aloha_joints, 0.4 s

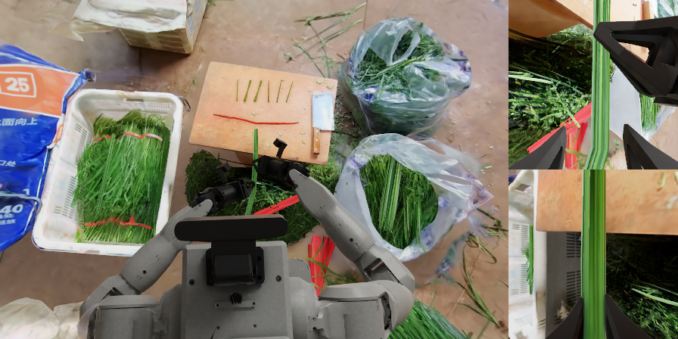R joints -5 -34 34 104 -100 -29 -30, 516 -61 73, 48 60 -64, -7 -70 -71, 16. L joints -2 32 -38 -113 90 27 -31, 427 -25 83, 44 -65 -62, -6 -71 70, 47. Camera 40 -33 1367, 33 -1 -94, -5 -100 0
[-0.029, 0.556, -0.670, -1.974, 1.574, 0.475, -0.541, 0.52, -0.094, -0.598, 0.599, 1.811, -1.744, -0.511, -0.519, 0.18]

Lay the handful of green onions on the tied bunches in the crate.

[-0.005, 0.522, -0.689, -1.932, 1.557, 0.475, -0.536, 0.43, -0.094, -0.598, 0.599, 1.811, -1.744, -0.511, -0.519, 0.12]
